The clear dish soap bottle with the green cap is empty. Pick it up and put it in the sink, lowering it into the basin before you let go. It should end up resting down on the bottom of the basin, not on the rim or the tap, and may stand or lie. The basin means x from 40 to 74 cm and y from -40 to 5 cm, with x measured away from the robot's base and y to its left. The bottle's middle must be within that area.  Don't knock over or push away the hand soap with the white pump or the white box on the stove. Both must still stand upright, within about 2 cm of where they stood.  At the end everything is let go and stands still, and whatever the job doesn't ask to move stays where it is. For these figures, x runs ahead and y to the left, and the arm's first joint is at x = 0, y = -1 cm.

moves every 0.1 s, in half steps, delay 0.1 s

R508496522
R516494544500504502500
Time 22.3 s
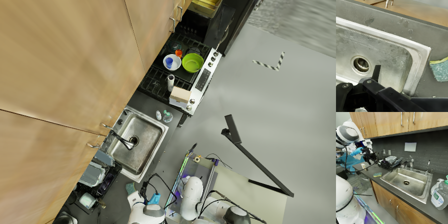C574 R456777192493596527474525407089e580698162

R527490572499506504500
R535484594501506504500
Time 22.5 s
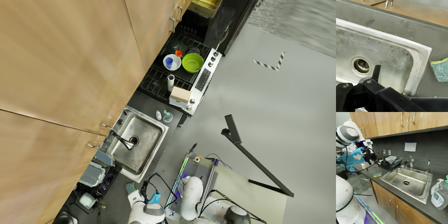C574 R457777195493596526471523407089e580698162

R538482601501504506500
R540480601501504506500
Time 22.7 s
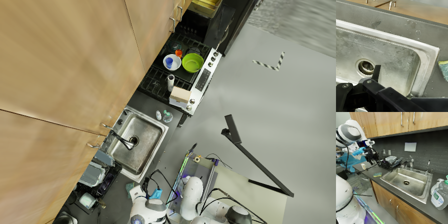C574 R460776201493597525469522408089e582699161

R540482601502506509500
R540482601502506509500
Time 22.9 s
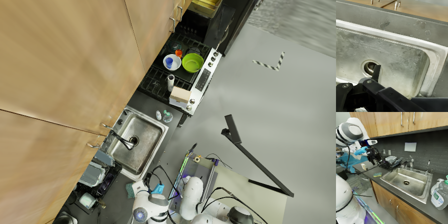C574 R462775208493597524467521408089e583700160

R530486577503504507500
R530486577503504507500
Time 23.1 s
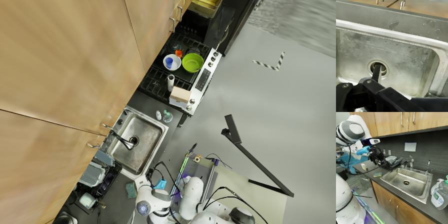C574 R465774215491597524464520409089e584701159

R531486583503504507500
R535484596503506507500
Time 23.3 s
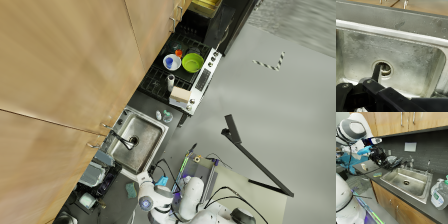C574 R466773219490597524462519409089e584702158

R530488577503504507500
R530486577503504507500
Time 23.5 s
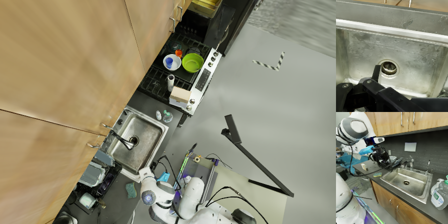C574 R469773225489597524460518410089e584702157

R531486581503506507500
R535484592503506507500
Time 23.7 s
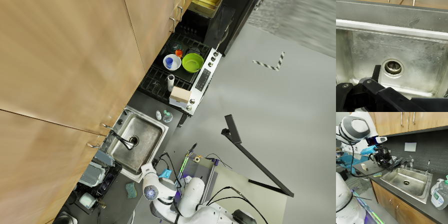C574 R470772230488596524458517411089e584702156

R528486577503504505500
R530484579501506504500
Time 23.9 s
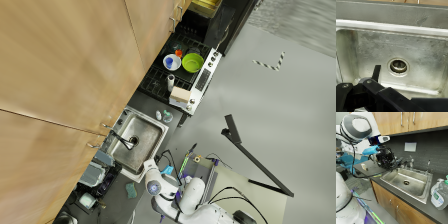C574 R473772236487596524455515412089e583702156

R529480585501506504500
R532478598501508506500
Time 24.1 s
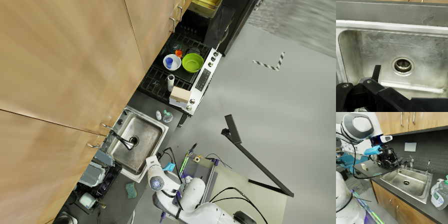C574 R475771240486596523453514413089e583702155

R523480582501506504500
R524482586502506502500
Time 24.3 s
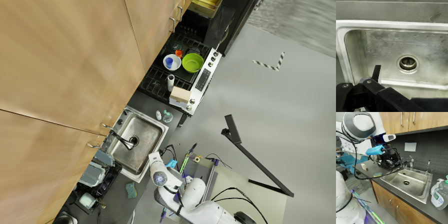C574 R477770246484596523450512414089e582701155

R525482592502506502500
R529482603502508502500
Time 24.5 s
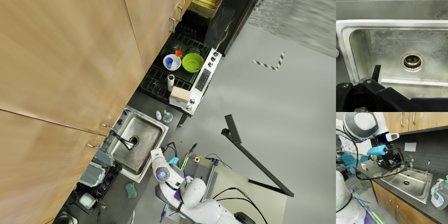C574 R479769250483596523448511415089e581700156

R524484586500506502500
R526486590500506502500
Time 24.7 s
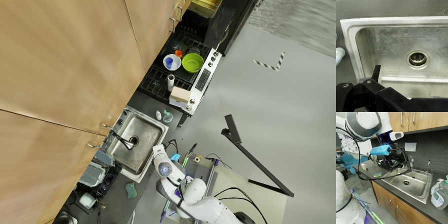C574 R481769256482596523446510417089e579699157

R527486595500508502500
R531486606502508502500
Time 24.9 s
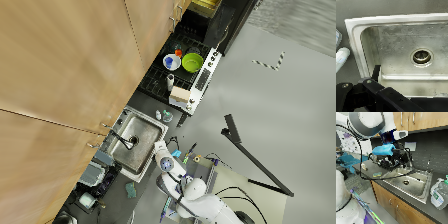C574 R483768261480595523444508418089e578697159

R526488588502506500500
R528488591502506500500
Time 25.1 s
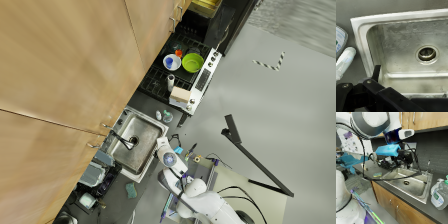C574 R485768267479595523441507419089e576696160

R529488595500506500500
R533488606500508502500
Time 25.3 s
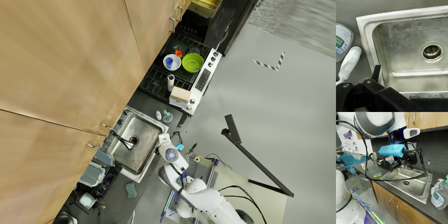C574 R486767272479595523440506420089e574694163

R528490589
R526492590500506500500
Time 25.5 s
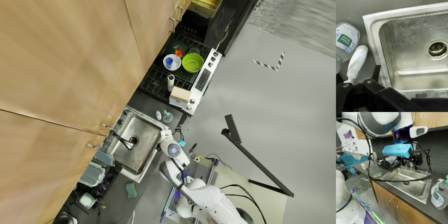C574 R489767278478595523438505422089e572693165

R525492594500506502500
R527492605499506504500
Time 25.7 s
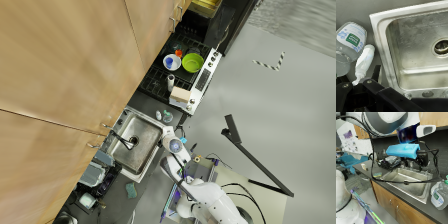C574 R491767283478595524436505423089e571692168

R518492585
R516494587497504504500
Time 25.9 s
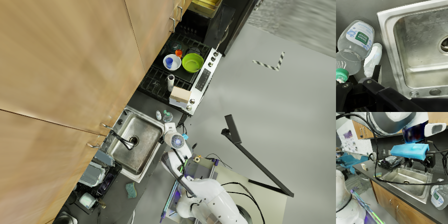C574 R494767289478595524434504425089e568690171

R513494590497504504500
R517494601497506506500
